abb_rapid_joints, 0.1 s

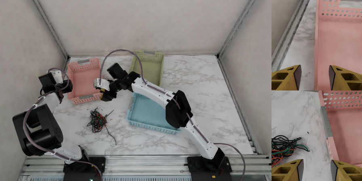R joints 51 145 134 -38 -32 -35, 337 242 120, -4 78 -63, 99 10 6, 36. L joints 26 92 52 1 10 5, 417 466 116, 77 15 -62, 24 -97 6, 35. Camera -94 39 834, 54 1 -84, 0 -100 -2
T_ROB_R: MoveAbsJ [51.4,144.8,134.3,-37.8,-31.9,-35.2], vmax, fine, tool0;
T_ROB_R: g_MoveTo 36.3;
T_ROB_L: MoveAbsJ [26.1,92.2,51.9,1.4,9.9,4.9], vmax, fine, tool0;
T_ROB_L: g_MoveTo 35.5;

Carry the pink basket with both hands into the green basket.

T_ROB_R: g_MoveTo 36.1;
T_ROB_L: MoveAbsJ [25.4,96.3,50.5,6.2,9.5,4.5], vmax, fine, tool0;
